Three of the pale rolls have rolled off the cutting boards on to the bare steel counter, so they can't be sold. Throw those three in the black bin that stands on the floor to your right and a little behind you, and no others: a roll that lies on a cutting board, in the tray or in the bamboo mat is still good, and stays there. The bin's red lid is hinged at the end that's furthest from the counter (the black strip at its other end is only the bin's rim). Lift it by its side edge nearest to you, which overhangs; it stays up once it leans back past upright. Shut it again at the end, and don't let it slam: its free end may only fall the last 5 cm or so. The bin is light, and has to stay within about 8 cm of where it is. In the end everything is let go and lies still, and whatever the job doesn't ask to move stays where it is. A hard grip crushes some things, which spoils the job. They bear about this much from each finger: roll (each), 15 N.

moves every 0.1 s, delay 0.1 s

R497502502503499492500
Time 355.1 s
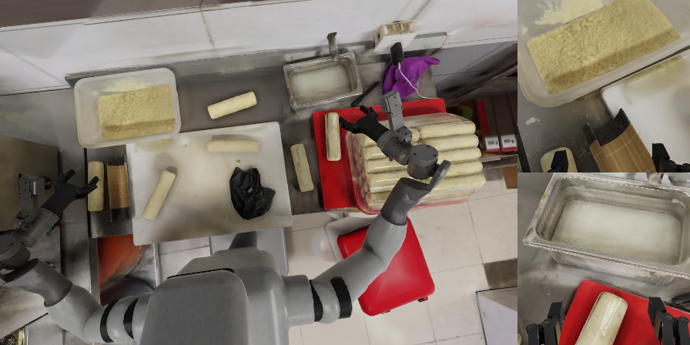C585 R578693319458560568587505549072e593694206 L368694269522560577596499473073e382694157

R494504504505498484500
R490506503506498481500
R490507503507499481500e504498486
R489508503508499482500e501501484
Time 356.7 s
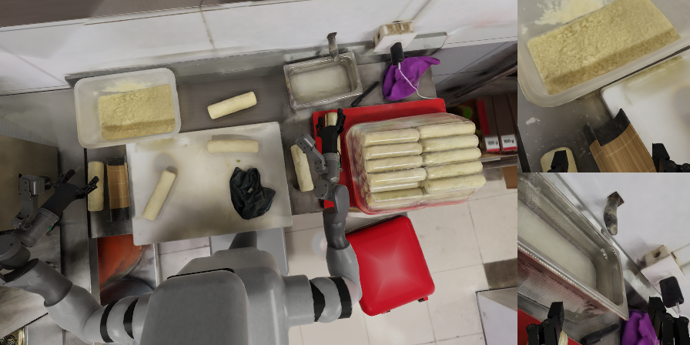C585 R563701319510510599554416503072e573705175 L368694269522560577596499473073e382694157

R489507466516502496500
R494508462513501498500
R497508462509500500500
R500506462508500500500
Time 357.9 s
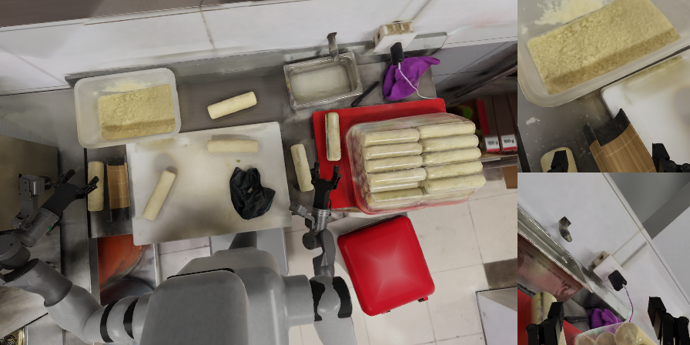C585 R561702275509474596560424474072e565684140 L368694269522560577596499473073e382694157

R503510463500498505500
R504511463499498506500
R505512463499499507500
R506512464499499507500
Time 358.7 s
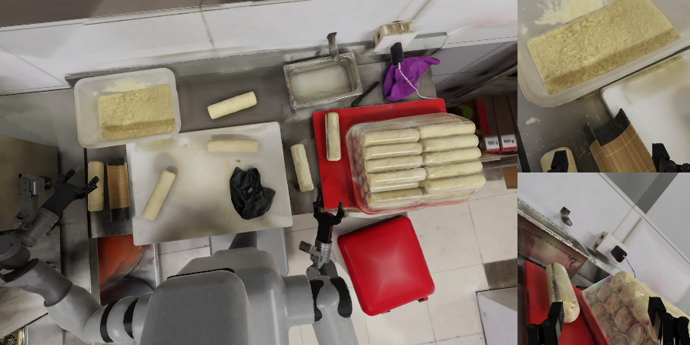C585 R566710247511476596574438476072e565666131 L368694269522560577596499473073e382694157

R510519467496502508500
R510520468495502507500
R511521469495502507500
R512523471495503507500e491493496
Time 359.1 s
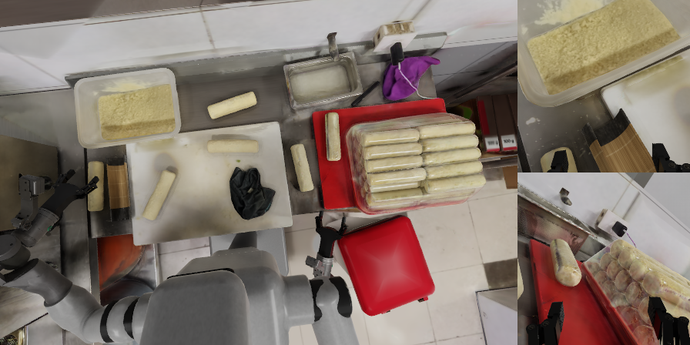C585 R570717235516482597580445477072e564661129 L368694269522560577596499473073e382694157

R512524472494503507500e491495496
R514524472494504506500
R514524473493505505500
R514525474493505506500
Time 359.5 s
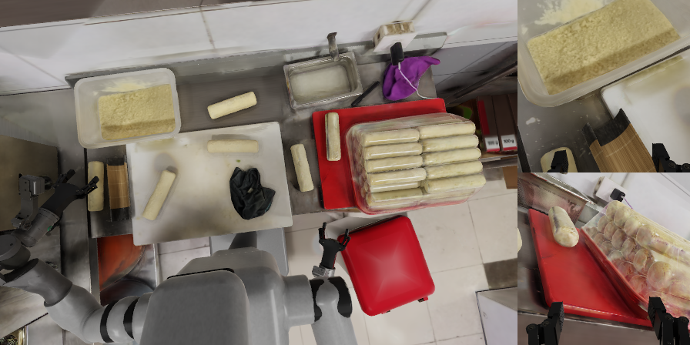C585 R576726224523492597584450476072e563659128 L368694269522560577596499473073e382694157

R514526476492505506500
R514527477491504506500
R514526477492504506500
R514527478491505505500
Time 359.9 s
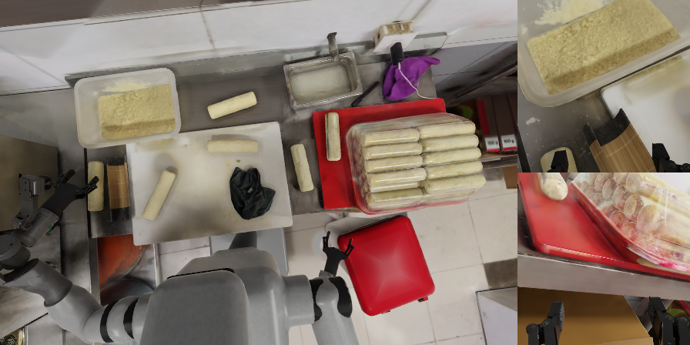C585 R582737214530505595586455475072e565658128 L368694269522560577596499473073e382694157

R514528479490505504500
R514528479490505504500
R515528480489506504500
R515529481488506503500
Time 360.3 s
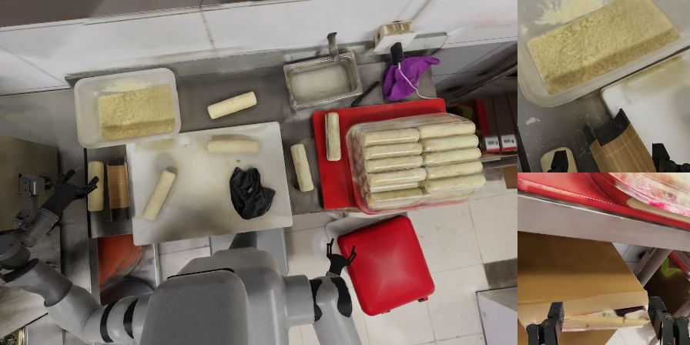C585 R589748206538520590586457473072e568658130 L368694269522560577596499473073e382694157

R514528481489505502500
R514529481488506501500
R514530482487506500500
R512526485489505500500
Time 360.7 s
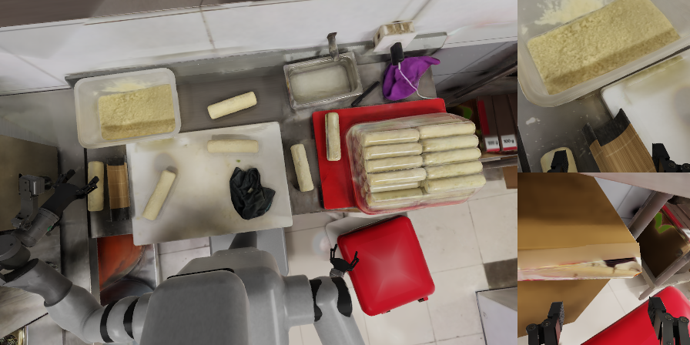C585 R596760198546536581584453473072e570658131 L368694269522560577596499473073e382694157

R511527484488506498500
R511529483487507496500
R510531483487508495500
R510531483486508494500
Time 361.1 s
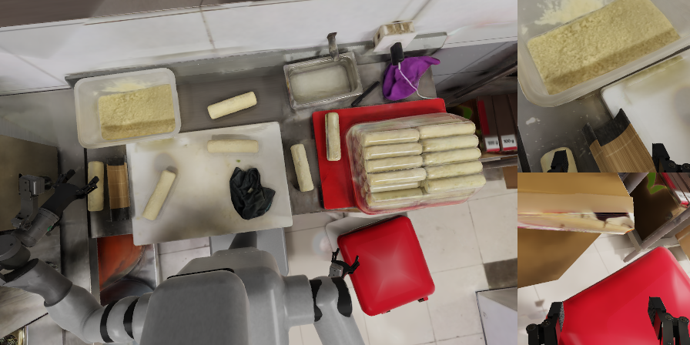C585 R601771191556547569579444474072e569662131 L368694269522560577596499473073e382694157

R508531483486508492500
R508531483486508490500
R507532484486507489500
R507532485486507489500
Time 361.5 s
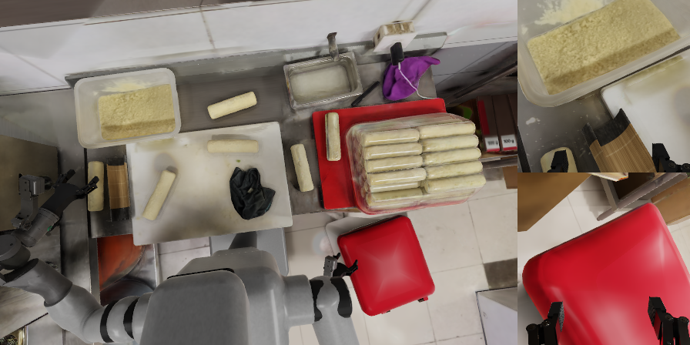C585 R605783183569551551567429480072e564671133 L368694269522560577596499473073e382694157

R506530485487507489500
R504527487488505489500
R502519492492503492500
R502516494494503494500
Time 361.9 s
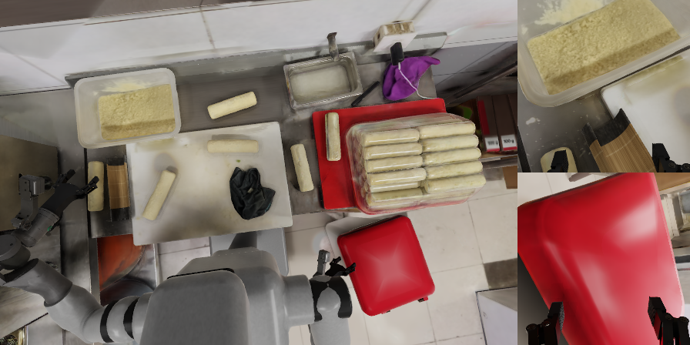C585 R608793177580547537554417488072e558683137 L368694269522560577596499473073e382694157

R502514493493503494500
R502513494494502494500
R502511496495502495500
R502509496496502496500
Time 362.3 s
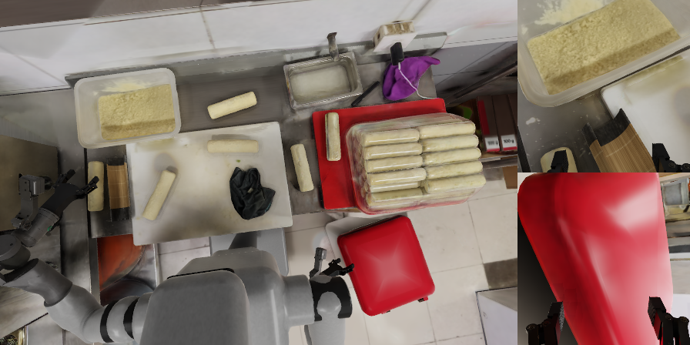C585 R609798174585543531547412494072e554690141 L368694269522560577596499473073e382694157

R500506498498501497500
R500505498498501498500
R500505498498501498500
R501505498498501497500
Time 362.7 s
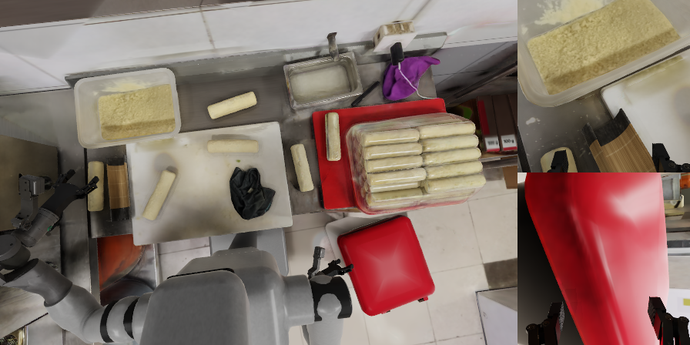C585 R609800173587541528544410495072e553694144 L368694269522560577596499473073e382694157

R501505497497500497500
R501505498497500497500
R500503499
R499502501
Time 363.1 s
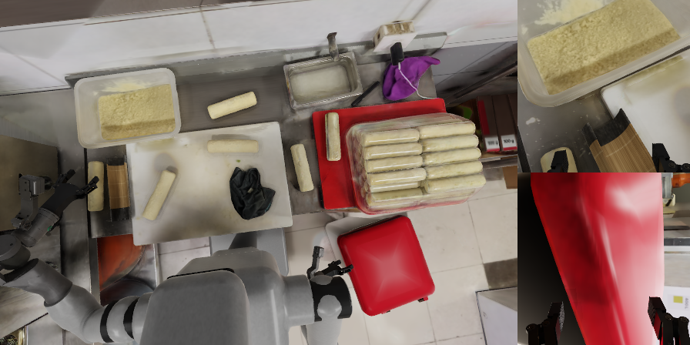C585 R609802172589538527540408498072e552696146 L368694269522560577596499473073e382694157

hold
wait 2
R510509503500502500500
R520518506501504501500
R525517511
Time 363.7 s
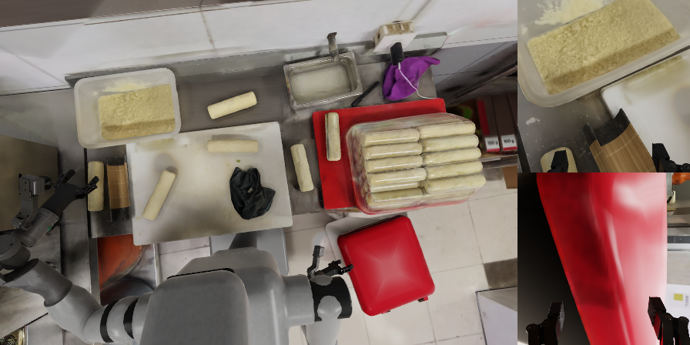C585 R613806173589539524541409497072e552699149 L368694269522560577596499473072e382694157

R525511510
R519502505503501499500
R514498502505501501500
R507495499506502502500
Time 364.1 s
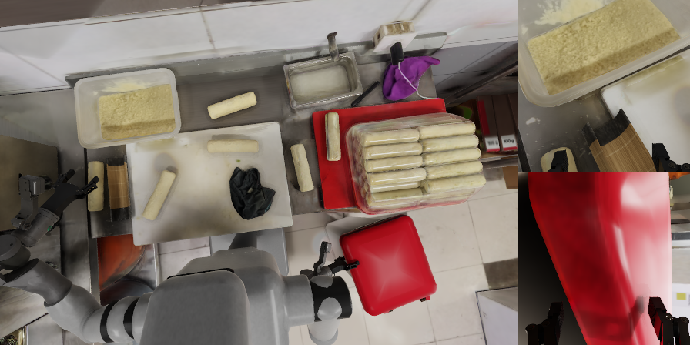C585 R619806176590536525539408492073e554701153 L368694269522560577596499473072e382694157

R503491496507503502500
R502482493510504502500
R501475494512504501500
R500470490515505502500
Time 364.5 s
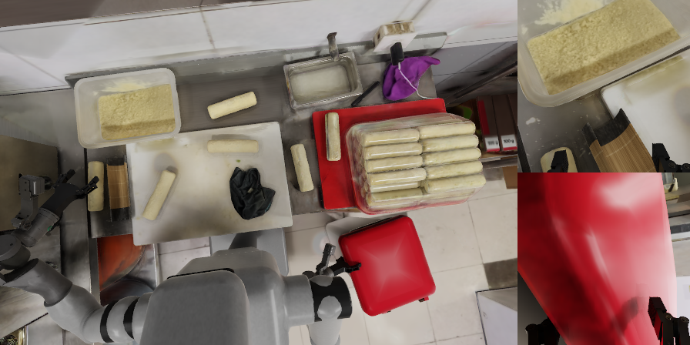C585 R619801174589537526543412478073e554697148 L368694269522560577596499473072e382694157

R502466488518507502500
R503464484519507503500
R504464482519507504500
R505464479517507504500
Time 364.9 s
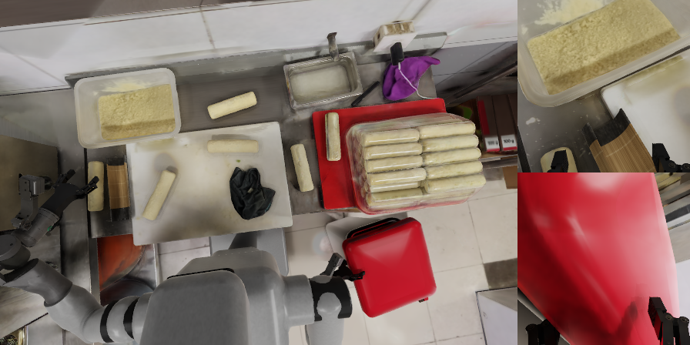C585 R619789170590535527544425452073e553687139 L368694269522560577596499473072e382694157

R506464477515507504500
R507465475514507504500e512464482
R507466474513507504500e516464485
R507469475512506505500
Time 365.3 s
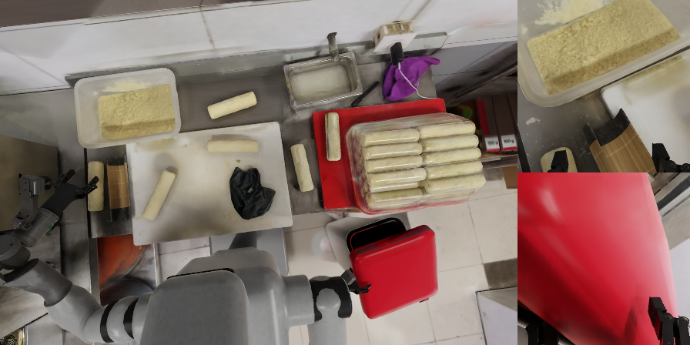C585 R621776162590536526543441432073e554674131 L368694269522560577596499473072e382694157

R506470474512507505500
R507470471511508503500
R508471469510509502500e509471494
R508473467510510501500e509475496
